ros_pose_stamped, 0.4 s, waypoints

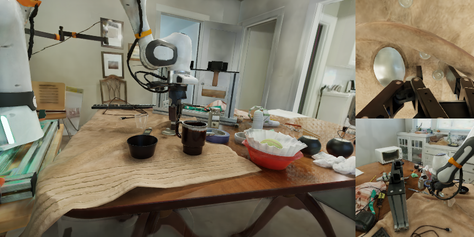R 516 -38 19, -1 -2 -100, 66 75 -2, 36. Camera 195 -650 210, 46 86 -22, 89 -46 8
pose: {position: {x: 0.5158, y: -0.0381, z: 0.0189}, orientation: {x: -0.353, y: -0.935, z: 0.009, w: 0.002}}
gripper: {position: 0.0358}

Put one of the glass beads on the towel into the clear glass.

pose: {position: {x: 0.5247, y: -0.0384, z: 0.0121}, orientation: {x: -0.346, y: -0.938, z: 0.002, w: 0.000}}
